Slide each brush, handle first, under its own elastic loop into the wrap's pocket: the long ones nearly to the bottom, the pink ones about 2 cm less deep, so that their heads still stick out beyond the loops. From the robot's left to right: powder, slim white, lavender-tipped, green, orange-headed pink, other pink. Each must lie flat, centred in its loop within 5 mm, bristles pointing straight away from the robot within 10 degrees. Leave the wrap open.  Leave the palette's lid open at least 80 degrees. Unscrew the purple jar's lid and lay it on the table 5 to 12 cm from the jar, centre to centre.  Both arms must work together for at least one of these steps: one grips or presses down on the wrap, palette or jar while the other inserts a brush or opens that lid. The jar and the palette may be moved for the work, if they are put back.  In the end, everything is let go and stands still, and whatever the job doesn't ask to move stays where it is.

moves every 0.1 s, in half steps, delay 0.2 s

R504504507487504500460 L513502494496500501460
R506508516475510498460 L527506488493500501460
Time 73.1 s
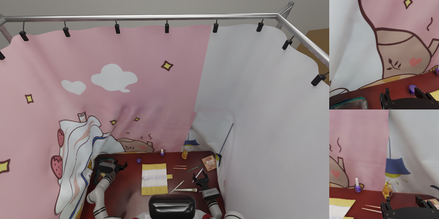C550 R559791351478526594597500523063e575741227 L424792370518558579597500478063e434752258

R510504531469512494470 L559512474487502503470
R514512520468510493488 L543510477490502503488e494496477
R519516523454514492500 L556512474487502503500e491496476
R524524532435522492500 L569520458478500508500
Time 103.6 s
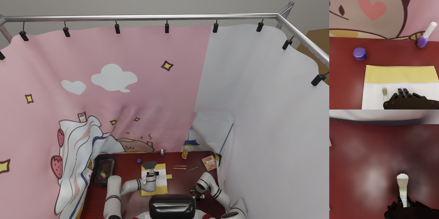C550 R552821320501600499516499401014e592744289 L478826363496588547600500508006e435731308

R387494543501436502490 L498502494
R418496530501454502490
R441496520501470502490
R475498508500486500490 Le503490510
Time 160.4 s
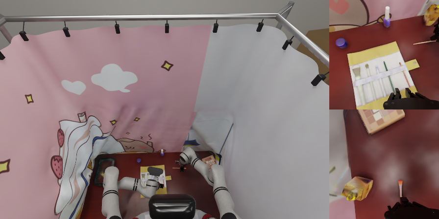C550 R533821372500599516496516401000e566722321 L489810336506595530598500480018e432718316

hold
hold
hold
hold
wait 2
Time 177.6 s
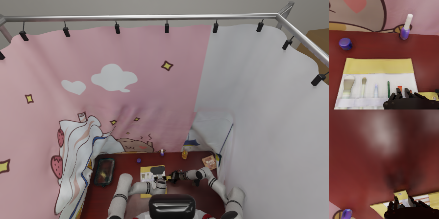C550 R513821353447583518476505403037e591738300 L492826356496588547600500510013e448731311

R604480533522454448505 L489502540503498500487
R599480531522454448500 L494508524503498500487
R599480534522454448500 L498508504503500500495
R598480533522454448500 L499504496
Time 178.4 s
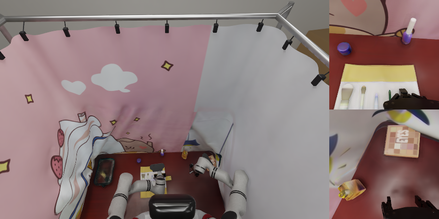C550 R558816364506595530554522419060e596721313 L491827360495588548599500510000e448730311

R584486526517458455500 L496470501
R578488521516464460500 L495452497
R546492514511476475500 L494442471497510503518
R524496506504486486500 L489438449491520502518
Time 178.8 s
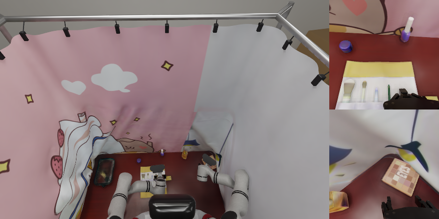C550 R579813370528584547581506442060e599719313 L492824357496588547600500510000e446729312

R504498505502492496500e507512486 L480446436484530503514
R496500501e507514486 L474456425478538502500
R491504495 L478468446484528503500e446480498
R486504496 L484478469491516502500e466492494
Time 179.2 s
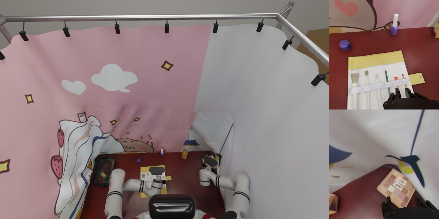C550 R585812371532578553587499450060e601720311 L491814342503593537600500490017e438723315

R487502497 L491488489497506500500
R489502499 L491494508
R492502499 L496496514
R493502498 L497494513
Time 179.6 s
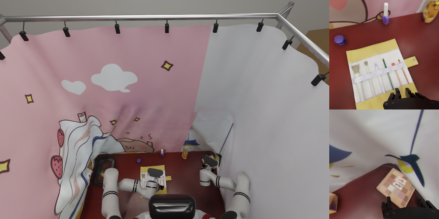C550 R585812371532579553587499450060e601721310 L489810334507595529598499479017e432721314

R496500498 L497494513
L496496514
L496496511
L498498507
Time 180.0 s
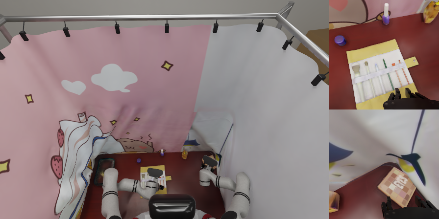C550 R584813371531579553587500450060e601721310 L489810334507595529598499479017e431720314

L500498506
hold
hold
hold
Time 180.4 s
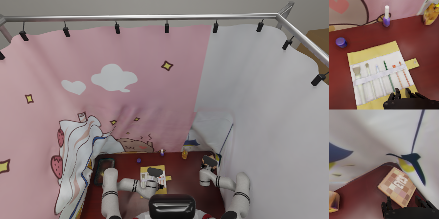C550 R584813371531579553587500450060e601721310 L489810335507595530598500479017e431720315

hold
L494506484493494501540
L489514468487488500540
L481526440480476501529
L476534418472466500511
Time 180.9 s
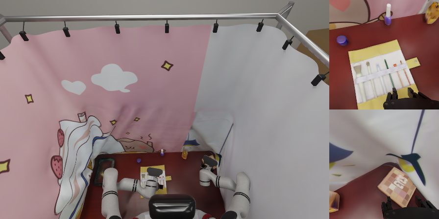C550 R584813371531579553587500450060e601721310 L488810334506596528598500482040e431721314

L477538417470466502500
L476538428470468502500
L489544452482482500500e496538470
L498550478494494500500e500538469
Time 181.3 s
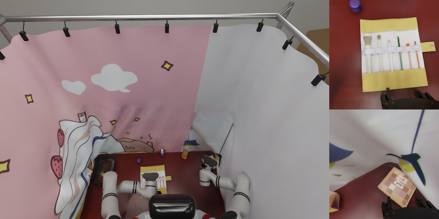C550 R584813371531579553587500450060e601721310 L483817320500599510600500505059e431726311

L505542488
L502530493
L501516504
L500506513
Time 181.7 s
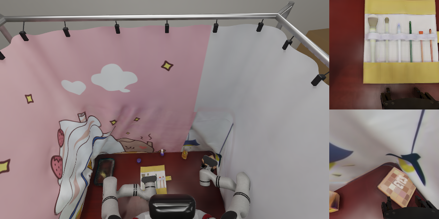C550 R584813371531579553587500450060e601721310 L481826316499600505599500510059e430731306

L506500516
L508500522502504499500
L508500519
L510500518500504500500
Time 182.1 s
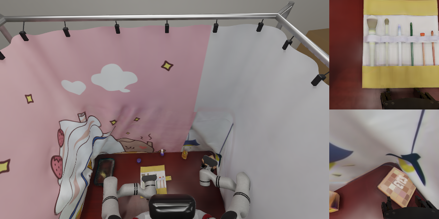C550 R584813371531579553587500450060e601721310 L481827318499600505600500509060e431731307

L509480508
L509460495
L512450514509512498460
L515448540519522497460
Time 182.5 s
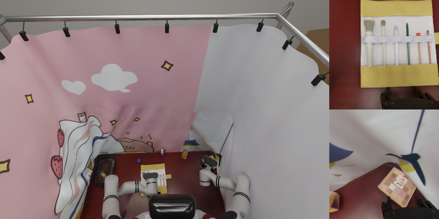C550 R584813371531579553587500450060e601721310 L483824320500600505600500507060e432729309

L528450571529532497471e503482513
L534454587534540497489e505484512
L529466569527530498500
L520478546517520499500
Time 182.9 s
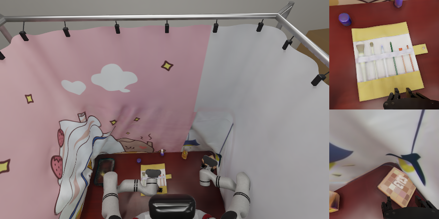C550 R584813371531579553587500450060e601721310 L487814330504598520599499488020e432725312

L510490521507510499500
L502496506
hold
hold
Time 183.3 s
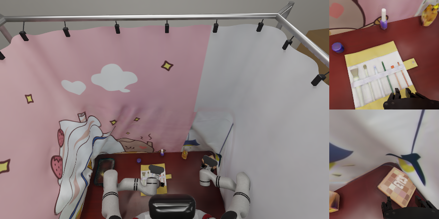C550 R584813371531579553587500450060e601721310 L490810339507595530597500476018e432723313

hold
R511504519
R521508537
R539508572
R549514595503498500500
R558514606
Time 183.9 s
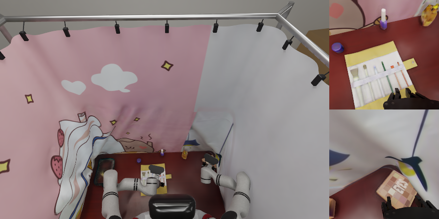C550 R588814376531579553587499451060e601720311 L490810339508595530597500476018e432723313

R549518602500498503500
R524534569
R502548537e447542503
R482548500e469538492
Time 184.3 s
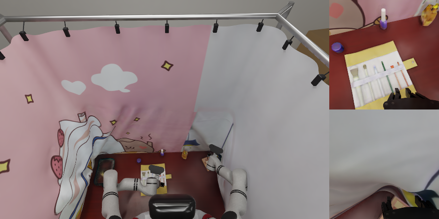C550 R601818396532579553587498451060e595720314 L490810339508595530597500476018e432723313

R478532480
R472514466500500500500
R467506457500504500500
R460502450500506500500
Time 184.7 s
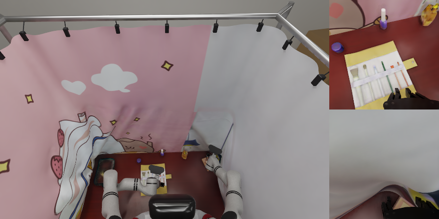C550 R599825396530579554587500451060e590725314 L490810339508595530597500476018e432723313

R461500447499508498500
R458502447493508501500
R452504446487508506500
R447504446483506511500
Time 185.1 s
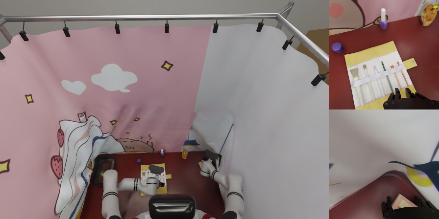C550 R591825386533579551585500447060e592726312 L490810339508595530597500476018e432723313

R443502448483504514500
R449500452482506513500
R450498453482506513500
R446498454483504514500
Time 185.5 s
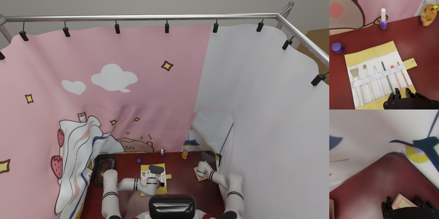C550 R580826375528587540582500443060e592726312 L491810339508595530597500476018e432723313

R447500453482504513500
R449500454490506506500
R442500452497506503500e478524492
R438502451e474528491
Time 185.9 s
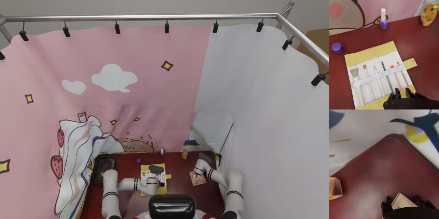C550 R570826365522594528579500439061e591725314 L491810339508595530597500476018e432723313

R445504450500504500500
R450502456
R452502462498502501500
R472500482
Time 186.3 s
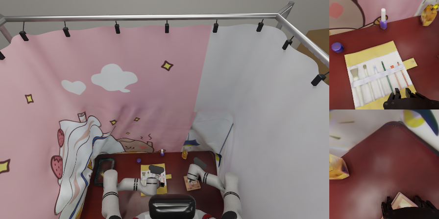C550 R559826355522594527577500436061e586729312 L491810339508595530597500476018e432723313

R489500493
hold
hold
hold
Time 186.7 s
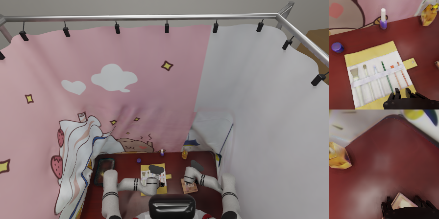C550 R555826352522594526577500436061e583731312 L491810339508595530597500476018e432723313

hold
R502482506
R505464512
R504452492498512504460
R497452466495524509460
R489474425487546522460
R488496395480566530471
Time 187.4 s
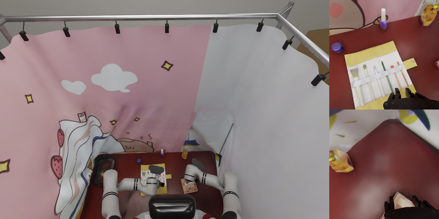C550 R554818350521595524573501431039e586729313 L491810339508595530597500476018e432723313

R490506391479564528484
R490504404482558525500
R493502433487540519500e526532444
R498502454492526512500e517526455
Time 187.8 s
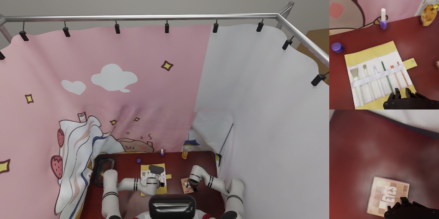C550 R550816331507600506536503407000e592733306 L491810339508595530597500476018e432723313

R496502477495512507500
R501502492
hold
hold
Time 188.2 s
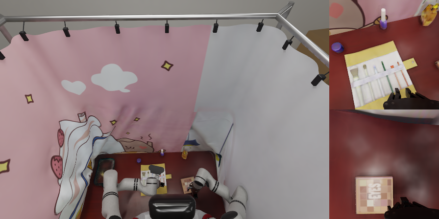C550 R550817323500600500521500402000e596737298 L491810339508595530597500476018e432723313

hold
L516504507502508499482
L534506513505516496482
L569512526508530494492
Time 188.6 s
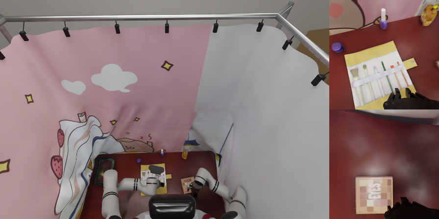C550 R550817323500600500521500402000e596737298 L491810339508595530597500475013e432723313

L596518537510542494500
L615518544511548491500
L621520542512552490500
R486512499494502500500 L623520543512552490500e564510501
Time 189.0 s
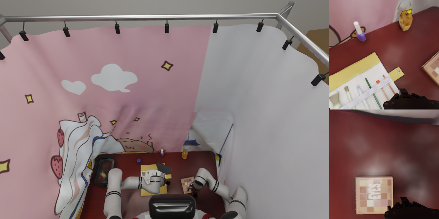C550 R550817323500600500521500402000e595737299 L506813345519593532587499452000e438723315

R472522498489504496500 L624520539511552491500e575508499
R458530496487502497500 L609524534507542489500
R456538495486500499500 L593526527507536489500
R473538496492500499500 L552540512503516495500
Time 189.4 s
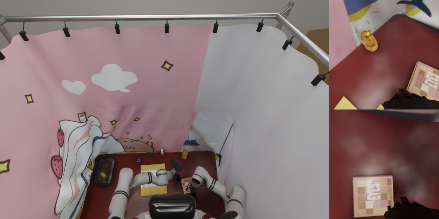C550 R547820323502600494518494402000e591738301 L529818355536589529562500422000e452724316

R486534499 L524548498
R496520498 L510534481
R497506497 L510512471
L505504481
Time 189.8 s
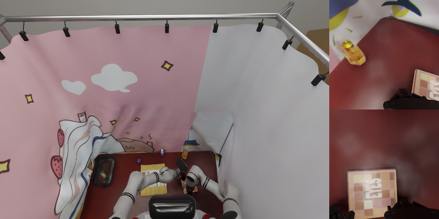C550 R543827323503599490518489402000e585739302 L538826358542587527553501415000e463727313

L497502497
L497502503
hold
hold
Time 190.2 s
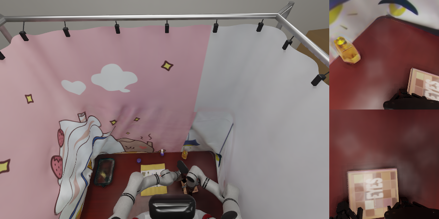C550 R543828322503599490518489402000e585740302 L539827355542587527553500415000e462728312

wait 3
R500500506500498500500
R500500513
R501500517501498502500
R500500518501496502500
